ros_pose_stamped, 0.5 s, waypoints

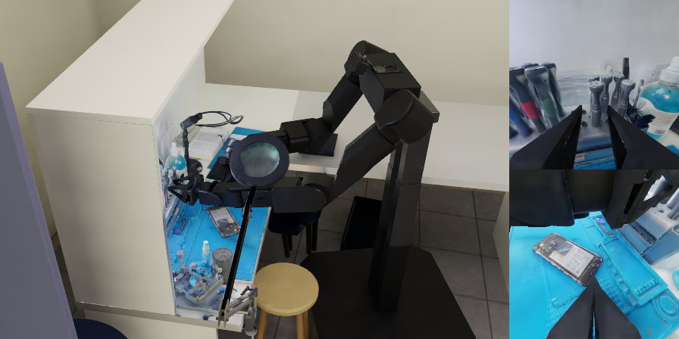R 536 -25 49, 52 65 -56, 78 -63 0, 0. L 697 15 119, 91 -41 -3, -41 -91 0, 38. Camera 571 1574 1240, -8 -82 -56, -100 9 0
right_pose: {position: {x: 0.5361, y: -0.0254, z: 0.0488}, orientation: {x: -0.795, y: -0.381, z: -0.425, w: 0.202}}
right_gripper: {position: 0.0000}
left_pose: {position: {x: 0.6971, y: 0.0147, z: 0.1189}, orientation: {x: 0.702, y: -0.149, z: 0.681, w: 0.148}}
left_gripper: {position: 0.0381}

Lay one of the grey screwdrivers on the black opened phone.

right_pose: {position: {x: 0.5362, y: -0.0255, z: 0.0488}, orientation: {x: -0.796, y: -0.381, z: -0.425, w: 0.202}}
left_pose: {position: {x: 0.6971, y: 0.0097, z: 0.1185}, orientation: {x: 0.702, y: -0.150, z: 0.680, w: 0.150}}
left_gripper: {position: 0.0378}
